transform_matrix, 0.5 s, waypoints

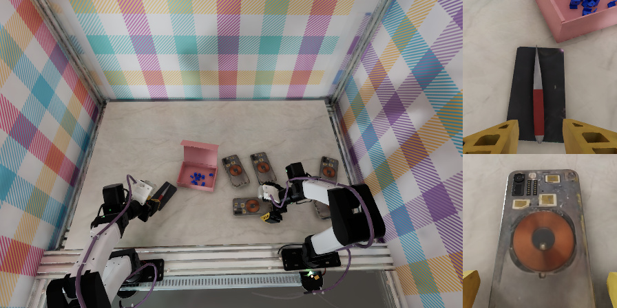R 201 -162 28, 1 71 -70, 100 -4 -3, 92. L 238 254 60, 57 -40 -72, -56 -83 2, 31. Camera -123 7 965, 51 -6 -86, -8 -100 2
right matrix: 0.048 0.999 0.012 0.201 0.700 -0.042 0.713 -0.162 0.713 -0.026 -0.701 0.028; gripper: 0.092
left matrix: 0.608 -0.557 0.565 0.238 -0.392 -0.830 -0.397 0.254 0.690 0.020 -0.723 0.060; gripper: 0.031

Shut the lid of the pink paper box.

right matrix: 0.053 0.998 0.029 0.205 0.691 -0.058 0.721 -0.160 0.721 -0.018 -0.693 0.061; gripper: 0.093
left matrix: 0.610 -0.584 0.535 0.263 -0.374 -0.808 -0.456 0.248 0.698 0.078 -0.711 0.070; gripper: 0.000
